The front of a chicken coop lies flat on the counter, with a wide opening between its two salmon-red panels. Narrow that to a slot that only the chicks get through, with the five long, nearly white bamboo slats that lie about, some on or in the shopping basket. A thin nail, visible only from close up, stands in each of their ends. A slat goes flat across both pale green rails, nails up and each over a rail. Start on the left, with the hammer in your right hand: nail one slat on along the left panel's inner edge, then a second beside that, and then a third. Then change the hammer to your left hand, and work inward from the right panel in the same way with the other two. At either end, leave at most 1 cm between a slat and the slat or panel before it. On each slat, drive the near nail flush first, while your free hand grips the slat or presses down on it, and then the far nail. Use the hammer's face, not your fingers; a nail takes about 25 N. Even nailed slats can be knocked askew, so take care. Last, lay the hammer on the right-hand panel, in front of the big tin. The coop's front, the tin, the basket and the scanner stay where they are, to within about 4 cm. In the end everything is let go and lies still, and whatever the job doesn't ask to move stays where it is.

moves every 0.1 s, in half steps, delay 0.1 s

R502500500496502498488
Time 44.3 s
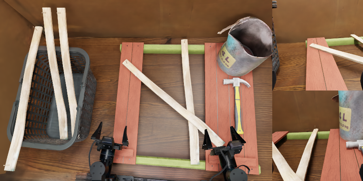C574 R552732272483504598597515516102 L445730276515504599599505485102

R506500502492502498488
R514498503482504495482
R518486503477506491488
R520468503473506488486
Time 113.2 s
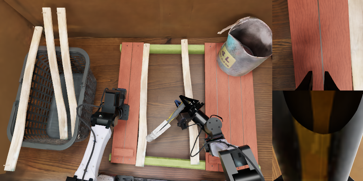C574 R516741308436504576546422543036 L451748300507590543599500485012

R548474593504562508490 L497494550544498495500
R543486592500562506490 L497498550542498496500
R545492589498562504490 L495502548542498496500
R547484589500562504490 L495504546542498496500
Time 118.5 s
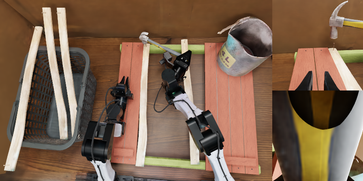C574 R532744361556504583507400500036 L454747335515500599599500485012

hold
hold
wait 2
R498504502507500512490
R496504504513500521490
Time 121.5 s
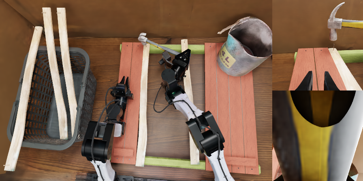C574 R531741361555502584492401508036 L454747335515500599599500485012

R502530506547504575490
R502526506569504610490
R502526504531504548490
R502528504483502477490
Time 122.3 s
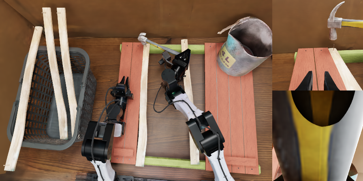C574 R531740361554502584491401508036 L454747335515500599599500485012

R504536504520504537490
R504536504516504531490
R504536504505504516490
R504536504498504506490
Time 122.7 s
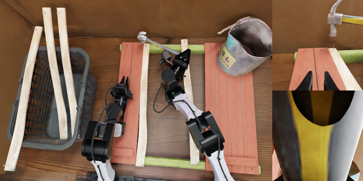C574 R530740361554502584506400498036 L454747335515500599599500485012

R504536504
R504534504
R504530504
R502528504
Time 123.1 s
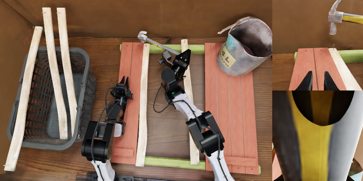C574 R531742361555503584508400498036 L454747335515500599599500485012

R502524506
R500514506
R500498504
R500486504
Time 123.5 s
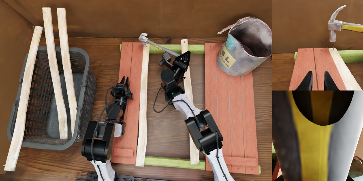C574 R531747361556505583506400502036 L454747335515500599599500485012

R500484504
R502490502
R502494500
hold
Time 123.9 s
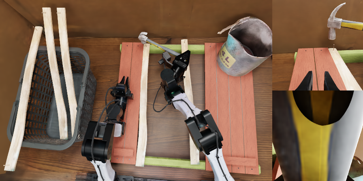C574 R531745361556504583507400500036 L454747335515500599599500485012

hold
R506496498509500512490
R508494496515500521490
R506496494535500552490
R506498494551500577490
R506500494518500527490
R506500494476498465490
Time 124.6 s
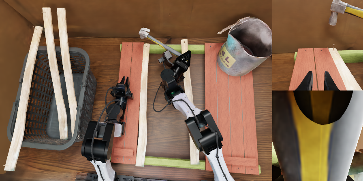C574 R530744362555503583531407482036 L454747335515500599599500485012

R506504494437498410490
R506508494415496377490
R506506494459498442490
R506504494509498517490
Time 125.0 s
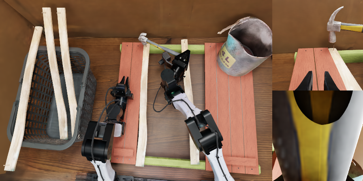C574 R530743361555502583495400506036 L454747335515500599599500485012

R506512494544500574490
R506510494568502608490
R506508494531500548490
R508508494483500479490
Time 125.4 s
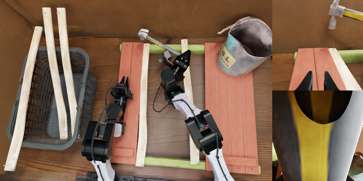C574 R530743362555502583529406484036 L454747335515500599599500485012

R508514494439498413490
R506516494415498379490
R506514494459498444490
R506512494509500519490
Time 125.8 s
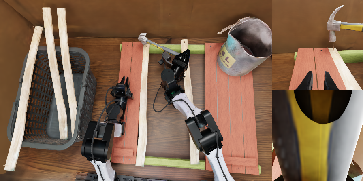C574 R530743362555502583494400506036 L454747335515500599599500485012

R508516494544500574490
R506512494568502608490
R508512494531500550490
R508512492483500479490
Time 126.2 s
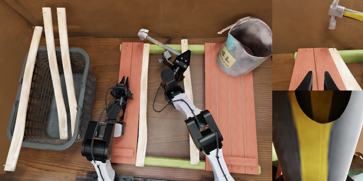C574 R530743362555502583528406484036 L454747335515500599599500485012

R508516492439498415490
R508520492415498379490
R506518494459498444490
R506516494507500518490
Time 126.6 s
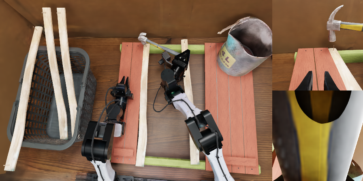C574 R530743362555502583494400507036 L454747335515500599599500485012

R508518492545502576490
R508514494571502610490
R508512494531500550490
R508514492483500479490
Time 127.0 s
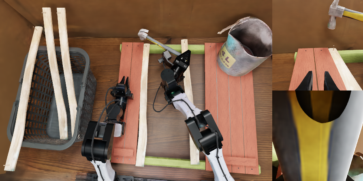C574 R530743362555502584529406483036 L454747335515500599599500485012

R508522492439500413490
R508524492415498379490
R508522492457500442490
R508522492507500518490
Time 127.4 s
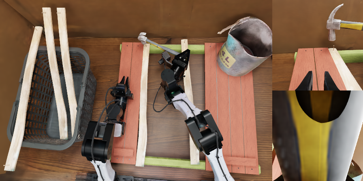C574 R530743362555502583493400507036 L454747335515500599599500485012

R508522492545502576490
R508522492569502610490
R508522492529500548490
R508522492481500477490
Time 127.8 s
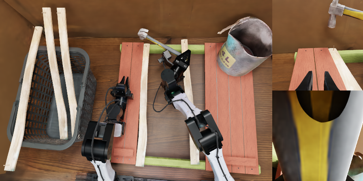C574 R530743362555501584529406482036 L454747335515500599599500485012

R508528492437500414490
R508532492413500379490
R508528492457500442490
R508528494505500518490
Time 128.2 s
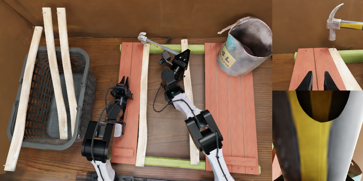C574 R530743362555502583493401507036 L454747335515500599599500485012

R506528494545500578490
R506526494569502612490
R506524492529500550490
R508524492481500477490
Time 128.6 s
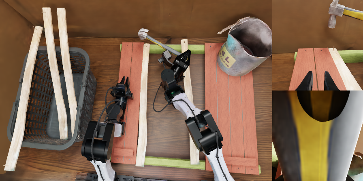C574 R530743362555502584529406483036 L454747335515500599599500485012

R508528492437498414490
R508530492415498379490
R506530494457500442490
R506530494505500516490
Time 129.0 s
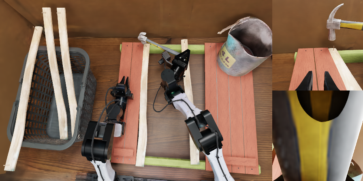C574 R530743362555502583493401507036 L454747335515500599599500485012

R506528494547500577490
R506528494569502612490
R506530494527500551490
R508530492481500477490
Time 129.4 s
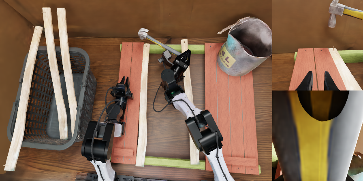C574 R530743362555502583529406483036 L454747335515500599599500485012

R506530492437498414490
R506532494415498379490
R506532494457498442490
R506532494505500516490
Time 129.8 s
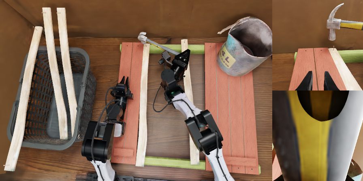C574 R530743362555502583492401507036 L454747335515500599599500485012

R506532494547500577490
R506532494569500612490
R506534494527500549490
R508534492479500477490
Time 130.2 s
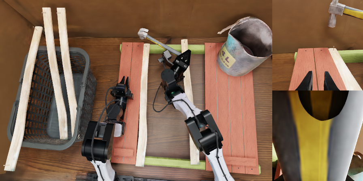C574 R530742362555501583529406482036 L454747335515500599599500485012

R506538492435500414490
R506540494413498379490
R506538494455498443490
R506536494505500516490
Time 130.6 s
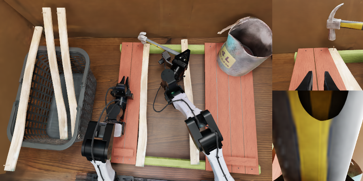C574 R531743361555502583492401507036 L454747335515500599599500485012

R506534494547500577490
R506534494569500612490
R506534494527500549490
R506536494479500477490
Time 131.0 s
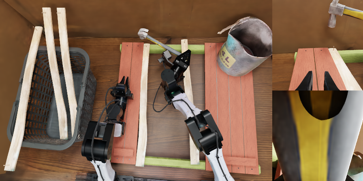C574 R530743362555501583529406482036 L454747335515500599599500485012

R506540492435498414490
R506542494413498379490
R506540494455498443490
R506540494503500516490
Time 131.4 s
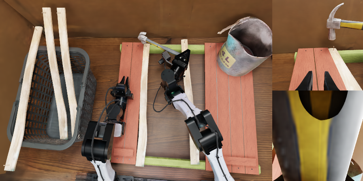C574 R531743361555502583492401507036 L454747335515500599599500485012

R506536494520500539490
R506534494516500531490
R506534494505500516490
R506536494498500506490
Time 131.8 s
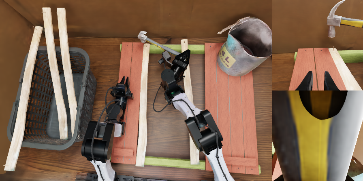C574 R530743362555502583508400497036 L454747335515500599599500485012

R506536494
R506536494
R506536494494500498490
R506532494494500498490
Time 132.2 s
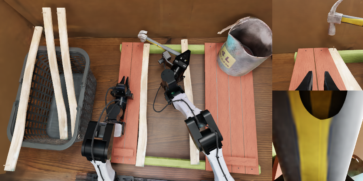C574 R531745361555503583510401496036 L454747335515500599599500485012

R504522496
R502508498
hold
R500494502
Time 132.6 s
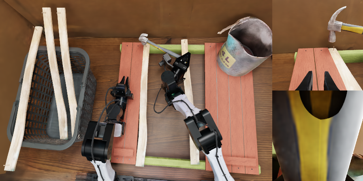C574 R531749360555504583509400499036 L454747335515500599599500485012

R500494502
R504488500506500508490
R506482500511500515490
R506484500531500546490
R506482502550500573490
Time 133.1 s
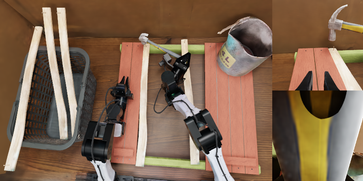C574 R531749360555505583515401495036 L454747335515500599599500485012

R504478502519500525490
R502474502480498465490
R500478502441496409490
R500480500421496378490
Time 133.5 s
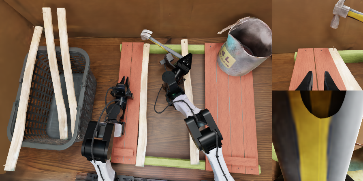C574 R532749360556504583516401494036 L454747335515500599599500485012

R498478502465498444490
R498478502513500517490
R500496500542502566490
R500490500566502600490
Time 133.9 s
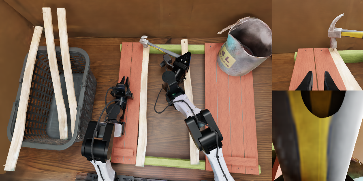C574 R532749360555505583506400502036 L454747335515500599599500485012

R500484500533502546490
R500486500487500477490
R500490500445498415490
R500490500421498380490
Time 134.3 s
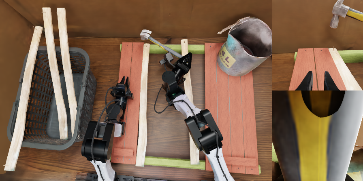C574 R532748360555504583515401494036 L454747335515500599599500485012

R500490500465498446490
R500490500513500519490
R500500500542502568490
R500496500568502604490
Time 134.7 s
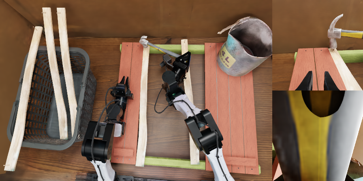C574 R532748360555504584506400502036 L454747335515500599599500485012

R500490500533502546490
R500490500487500477490
R500496500443500413490
R500498500419498379490
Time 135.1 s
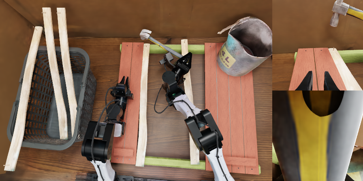C574 R532748360555503584516402493036 L454747335515500599599500485012

R500498500463500444490
R500496500511502517490
R502502500542502570490
R502496500568504604490
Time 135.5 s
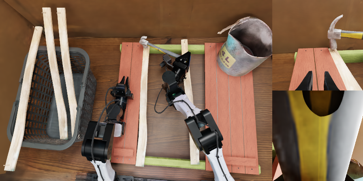C574 R532749360555504584505400502036 L454747335515500599599500485012

R500492500533502548490
R500492500487500479490
R502496500445500415490
R502498500421498380490
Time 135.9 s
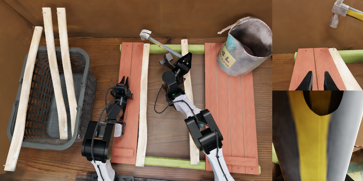C574 R531748360555504584516402494036 L454747335515500599599500485012

R500498500463500444490
R500496500511502517490
R502502500544504570490
R502496500568504604490
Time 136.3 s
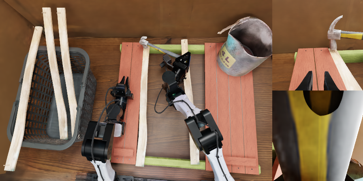C574 R531749360554504584505400502036 L454747335515500599599500485012

R502492500533502548490
R502492500487500477490
R502496500445500413490
R502498500421500378490
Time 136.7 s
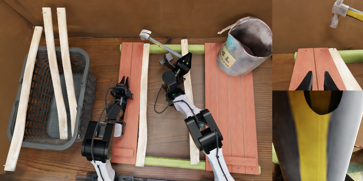C574 R531748361554504584516401494036 L454747335515500599599500485012

R502498500463500444490
R502498500511502519490
R502504500544504572490
R502498500568504606490
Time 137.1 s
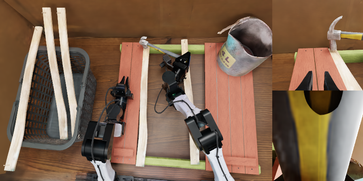C574 R531749361554505584505400502036 L454747335515500599599500485012

R502492500533504548490
R502492500489502479490
R502496500445500413490
R500496500421498380490
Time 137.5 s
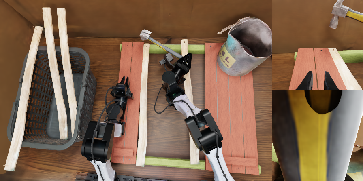C574 R532749360555504584516401494036 L454747335515500599599500485012

R500496500465500444490
R500496500513502519490
R502502500544504570490
R500500500568504606490
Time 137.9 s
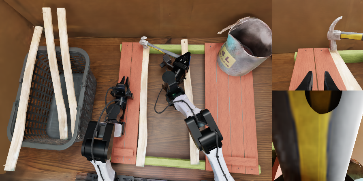C574 R531749360554504584505400502036 L454747335515500599599500485012

R500494500533502548490
R502494500487502479490
R502498500443500413490
R500498500421498378490
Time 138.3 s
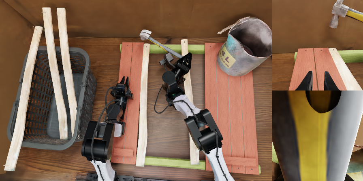C574 R532749360555503584516402493036 L454747335515500599599500485012

R500498500463500444490
R500498500511502517490
R502504500544502572490
R500500500568504606490
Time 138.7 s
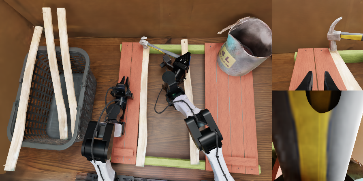C574 R532749360554504584505400502036 L454747335515500599599500485012

R500494500533502548490
R500494500487500477490
R502498500443500413490
R500500500419498379490
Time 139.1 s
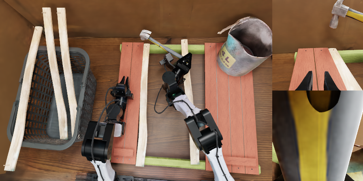C574 R532749360555503584516402493036 L454747335515500599599500485012

R500500500463500444490
R500498500511502517490
R502502500544504572490
R500498500570504606490
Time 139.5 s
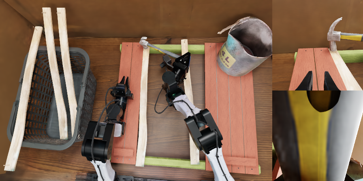C574 R531750360554505584505400502036 L454747335515500599599500485012

R500492500535504548490
R502494500487502477490
R502502500443500413490
R500504500419498379490
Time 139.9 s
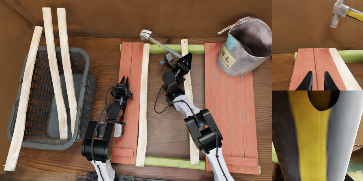C574 R532749360555503584516402493036 L454747335515500599599500485012

R500504500461500444490
R498504500509500517490
R500504500518502533490
R500500500518502527490
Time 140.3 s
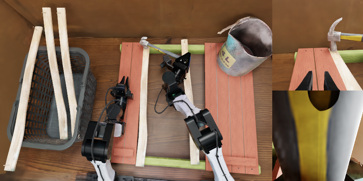C574 R532750360555504584503400503036 L454747335515500599599500485012

R500496502511502515490
R500496500504500506490
R500496500
hold
